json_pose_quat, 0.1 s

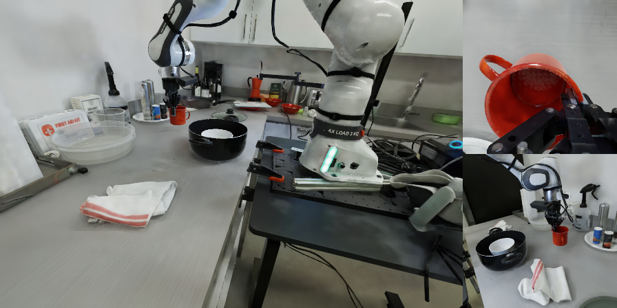R 646 -250 104, -2 -4 -100, 0 100 -4, 4. Camera 176 567 355, 18 -88 -45, -97 -23 7
{"arm": {"position": [0.646, -0.250, 0.104], "rotation": [0.008, 0.002, -1.000, 0.019], "gripper": 0.004}}

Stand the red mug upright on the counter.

{"arm": {"position": [0.650, -0.249, 0.082], "rotation": [0.003, 0.001, -1.000, 0.015], "gripper": 0.000}}
